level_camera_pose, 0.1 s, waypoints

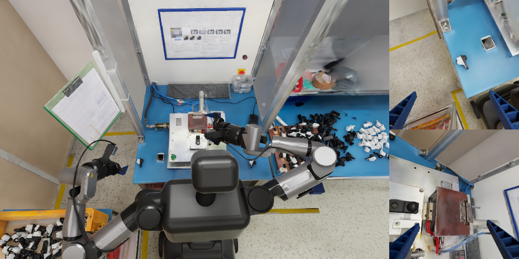R 63 937 563, -66 51 55, -2 -74 67, 101. L -389 1020 386, 17 83 54, 95 2 -32, 101. Camera 1213, 0 87 50, 100 0 0
R516734391434551555498426567101 L403755346517583554595502468101

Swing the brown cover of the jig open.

R515735391434551555498426567061
